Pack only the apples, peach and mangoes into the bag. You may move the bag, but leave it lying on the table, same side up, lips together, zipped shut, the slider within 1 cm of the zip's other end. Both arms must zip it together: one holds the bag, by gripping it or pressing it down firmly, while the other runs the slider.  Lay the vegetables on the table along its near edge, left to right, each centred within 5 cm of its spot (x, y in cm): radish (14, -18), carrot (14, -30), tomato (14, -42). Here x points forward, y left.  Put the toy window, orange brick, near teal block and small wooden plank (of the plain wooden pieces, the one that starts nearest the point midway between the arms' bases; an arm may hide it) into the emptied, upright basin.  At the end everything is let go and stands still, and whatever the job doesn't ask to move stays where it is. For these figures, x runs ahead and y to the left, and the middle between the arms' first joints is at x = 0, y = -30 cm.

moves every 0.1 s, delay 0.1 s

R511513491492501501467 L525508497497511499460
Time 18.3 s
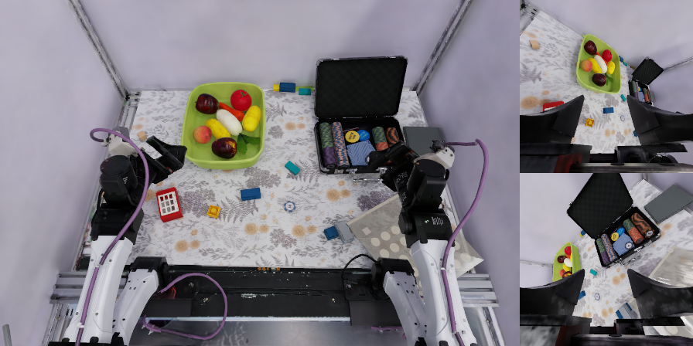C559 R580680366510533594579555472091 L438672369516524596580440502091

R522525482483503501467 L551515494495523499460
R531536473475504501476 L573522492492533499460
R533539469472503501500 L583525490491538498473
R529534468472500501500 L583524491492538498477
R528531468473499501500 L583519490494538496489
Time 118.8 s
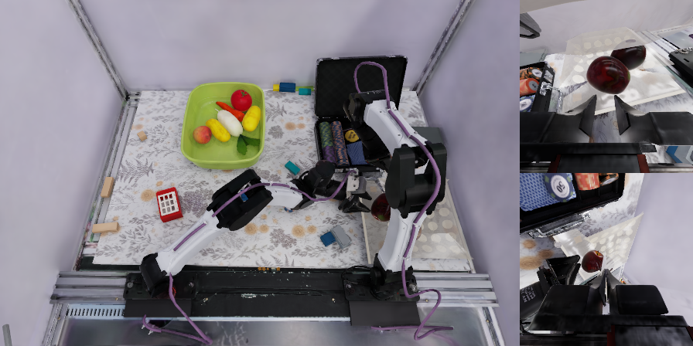C559 R591703373556582495582443496002 L582729356597511476476506403039

L506494497
L506494497
L506495497
L504497497
L502500498
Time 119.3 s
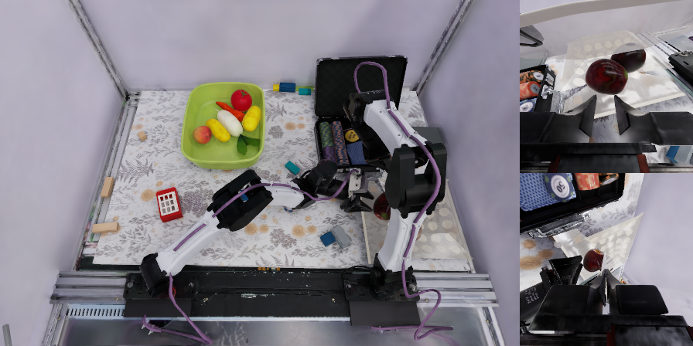C559 R591703373556582495582443496002 L584727356596511476475507403039

L500502500
L499502501
hold
hold
hold
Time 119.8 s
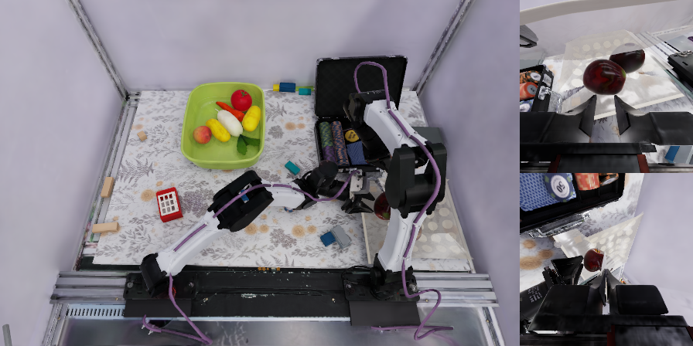C559 R591703373556582495582443496002 L584727355596512476475506403039

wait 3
L506496501501498497500
L512493501502497496500
L519493501502495495500
L524493499503494494500
L526495496504494494500
L524497496504495495500
L521496497504495495500
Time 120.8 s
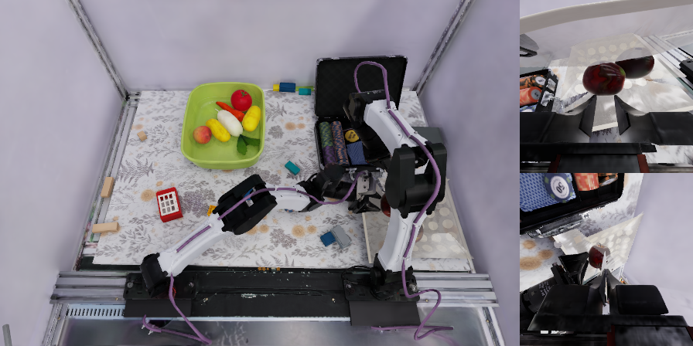C559 R591703373557582495582443496002 L590727356598509482481509402039

L514495499503496496500
L511495499503497497500
L510496499503497497500
L511497500503497497500
L512500499503497497500
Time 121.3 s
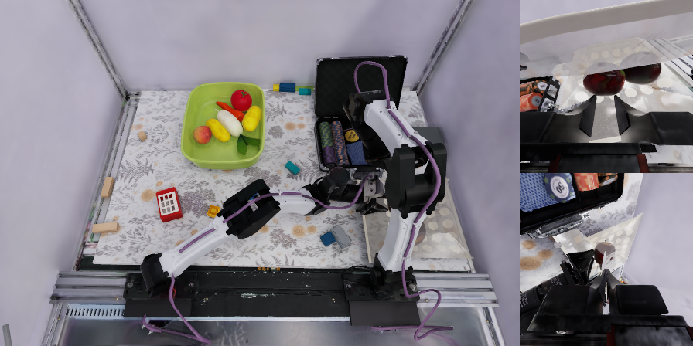C559 R591703373557582495582443496002 L595727357599506486486512402039

L512502498503497498500
L510502497503497498500
L506501498503498499500
L504499498
L503498499
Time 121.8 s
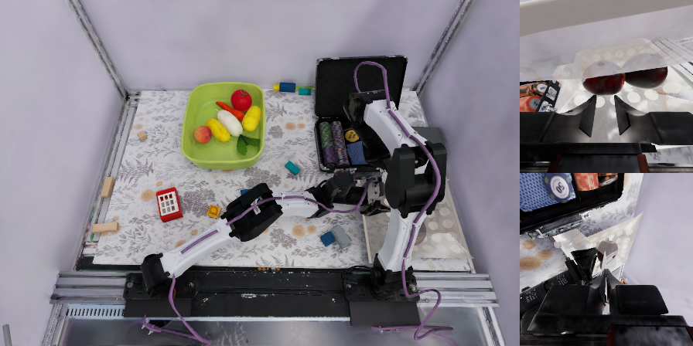C559 R591703373557582495582443496002 L598728356599505489489513401039

L502498499
L502499499
L501500498
L501500498
L501500498
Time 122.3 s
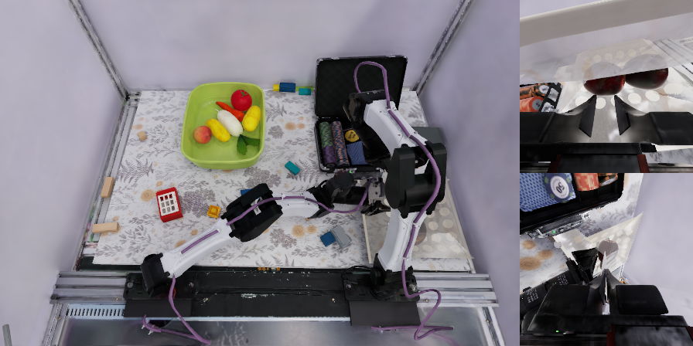C559 R591703373557582495582443496002 L598727357599504490490515402039

hold
hold
hold
hold
L495500500500503501510
L490500499500506501510
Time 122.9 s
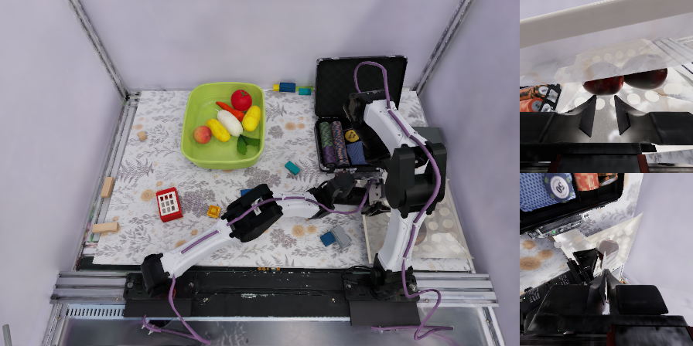C559 R591703373557582495582443496002 L599727356599504490489516402040

L477499496500513503508
L466498494501519505500
L456494493502524506500
L452482496503525506500
L448479501505522506500
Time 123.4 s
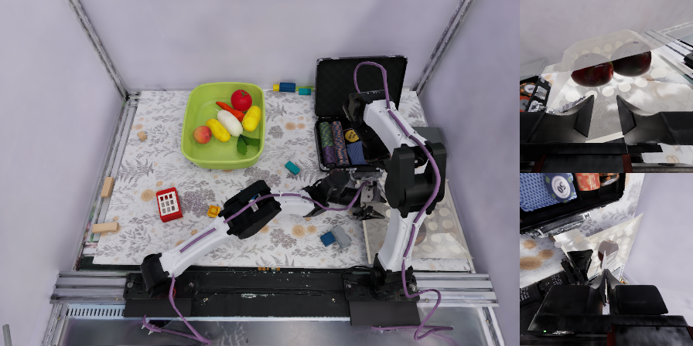C559 R591704373556582495582443497002 L592731353597509475474515405049

L447477502506519506500
L447473505509514504500
L447470508510510503500
L447468511511507502500
L447467512511505503500
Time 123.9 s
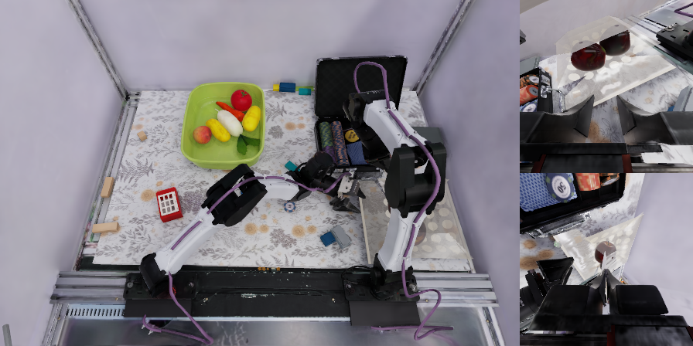C559 R591704373556582495582443497002 L574728357591520463460518410049

L444462512509502506500
L439459510506500509500
L434453507503495513500
L431450505500491517500
L427455510500487519500
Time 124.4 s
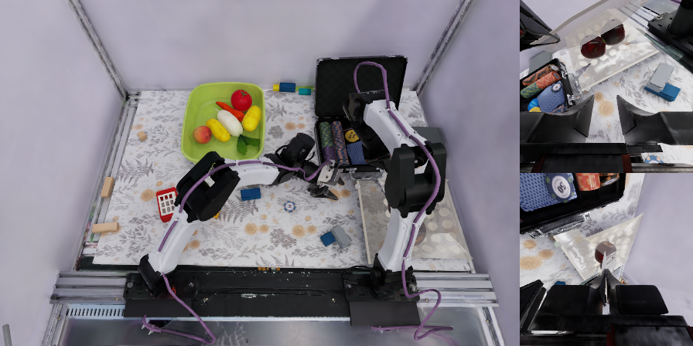C559 R591704373556582495582443497002 L556716363589532468460523411049

L423464515500484520500
L417479524500481521500
L412491530501479521500
L411497534502479520500
L412498534504479519500
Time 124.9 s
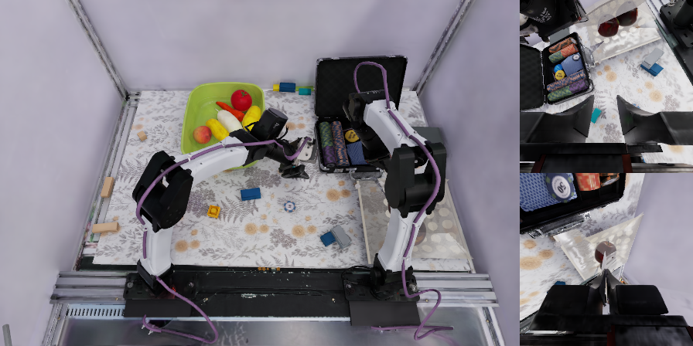C559 R591704373556582495582443497002 L531700373586549490476522406049

L414496533505480518500
L415494533506480517500
L415495533505481517500
L416496533505481518500
L417497534504481518500
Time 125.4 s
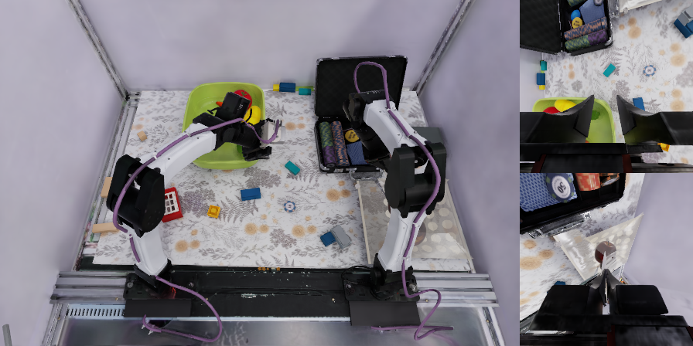C559 R591704373556582495582443497002 L501698390574566516497527404049

L419493535504482518500
L421490537504482518500
L421494538503483518500
L422508536500484519500
L422524535496485520500
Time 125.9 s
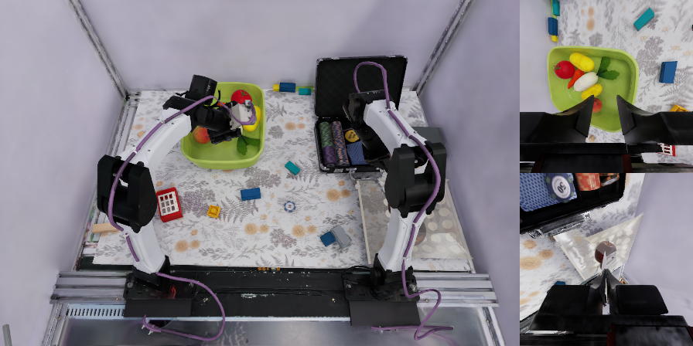C559 R591704373556582495582443497002 L472695406552577537514535407049

L423537532494485521500
L425539532493486520500
L447526519495491514500
L469513508497495508500
L487502497498499504500
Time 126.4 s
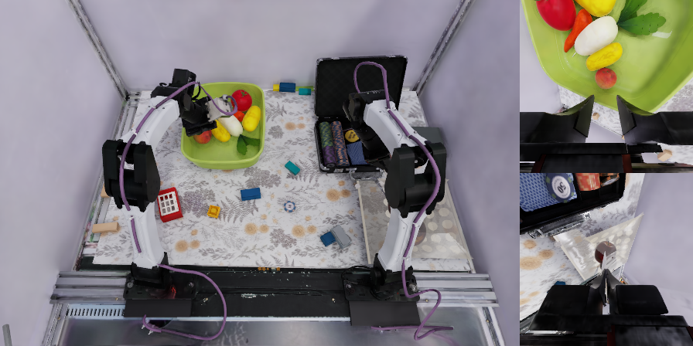C559 R591704373556582495582443497002 L445707419527588540523534409049

L497496494
L499496494
L500496494
L500496494
L501496496
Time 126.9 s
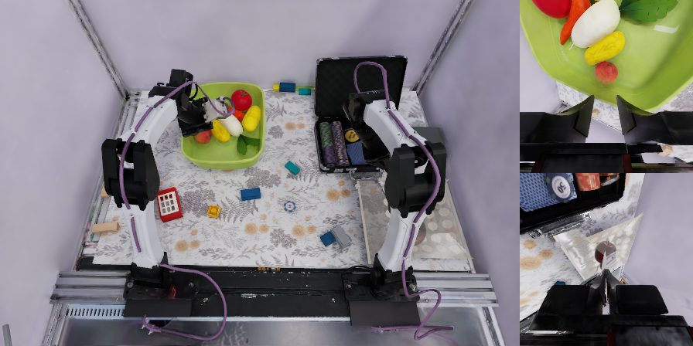C559 R591704373556582495582443497002 L443708419524589538522533408049

L501495497
L501495498
L501495499
L501495500
L501495500
L501495500
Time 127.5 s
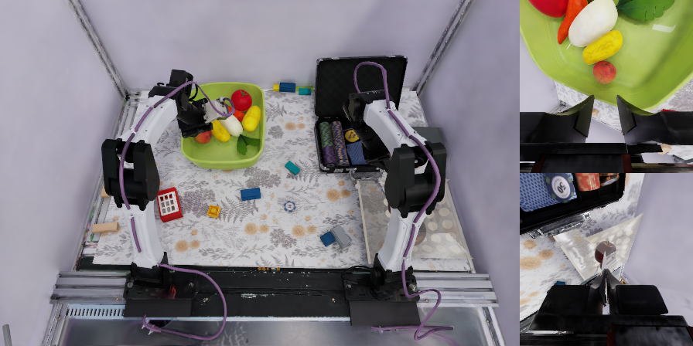C559 R591704373556582495582443497002 L443708418524590537522532408049

L501497500
hold
hold
L501502500
L501502500
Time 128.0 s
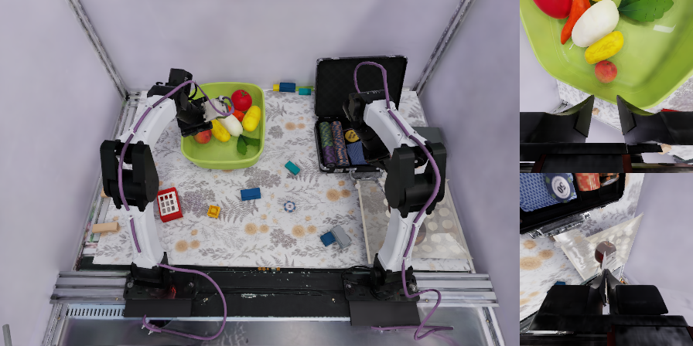C559 R591704373557582495582443497002 L443706418524589539522534408049

L501502500
hold
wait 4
L501515507498498498534
L503528514496496495534
L504531515496495495525
